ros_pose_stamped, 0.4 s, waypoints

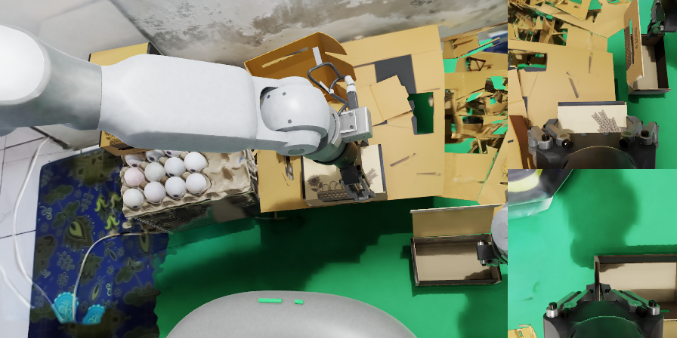R 307 -359 59, 1 1 -100, -10 100 1, 6. L 436 -139 207, 6 -27 -96, -99 -12 -3, 87. Camera 161 -203 1006, 32 33 -89, 10 -94 -32
right_pose: {position: {x: 0.3075, y: -0.3592, z: 0.0594}, orientation: {x: -0.050, y: 0.999, z: 0.003, w: 0.003}}
right_gripper: {position: 0.0058}
left_pose: {position: {x: 0.4363, y: -0.1387, z: 0.2070}, orientation: {x: 0.740, y: -0.658, z: 0.114, w: 0.079}}
left_gripper: {position: 0.0874}

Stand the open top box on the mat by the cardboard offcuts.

right_pose: {position: {x: 0.3089, y: -0.3589, z: 0.0521}, orientation: {x: -0.051, y: 0.999, z: 0.003, w: 0.004}}
right_gripper: {position: 0.0019}
left_pose: {position: {x: 0.4395, y: -0.1435, z: 0.1982}, orientation: {x: 0.740, y: -0.658, z: 0.115, w: 0.081}}
left_gripper: {position: 0.0842}
